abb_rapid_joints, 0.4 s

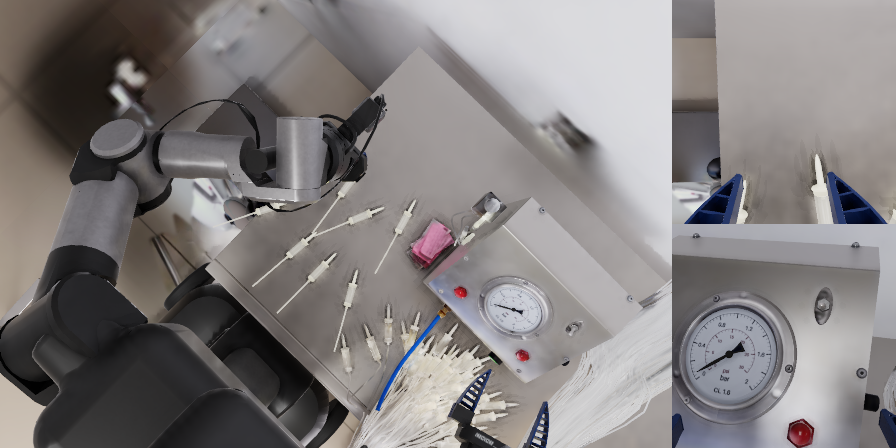R joints 29 -9 -32 -131 97 -50 34, 338 -326 210, 93 25 -28, 26 -97 -1, 102. L joints -42 42 -33 -105 -142 -89 -139, 456 164 113, 39 -5 -92, 1 -100 6, 44. Camera 287 50 1232, 4 3 -100, 70 -71 1
T_ROB_R: MoveAbsJ [28.9,-9.4,-31.8,-131.1,96.7,-50.0,33.7], vmax, fine, tool0;
T_ROB_R: g_MoveTo 102.2;
T_ROB_L: MoveAbsJ [-41.8,41.6,-33.2,-105.4,-141.6,-89.3,-138.9], vmax, fine, tool0;
T_ROB_L: g_MoveTo 44.2;

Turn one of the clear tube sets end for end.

T_ROB_L: MoveAbsJ [-50.6,42.5,-44.5,-98.6,-130.5,-89.4,-147.1], vmax, fine, tool0;
T_ROB_L: g_MoveTo 27.6;
